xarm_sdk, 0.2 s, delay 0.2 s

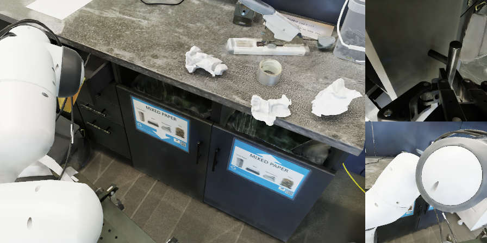R 363 688 -106, 39 62 -68, -78 -16 -60, 13. Camera 50 -275 726, 47 44 -76, 68 -73 0
arm.set_servo_cartesian([363.1, 687.5, -105.7, -138.3, 24.8, -57.7])
arm.set_gripper_position(127)

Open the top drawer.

arm.set_servo_cartesian([279.8, 665.6, -106.2, -144.6, 26.2, -58.5])
arm.set_gripper_position(0)
